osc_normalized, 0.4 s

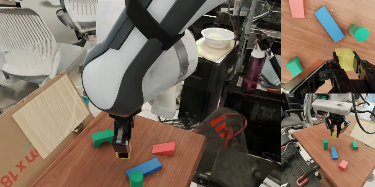R 522 -52 107, 2 0 -100, -37 93 -1, 29. Camera 284 324 574, 38 -72 -58, -89 -46 0

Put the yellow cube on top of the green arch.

[0.287, -0.194, -0.066, 0.000, 0.000, 0.000, 0.99]
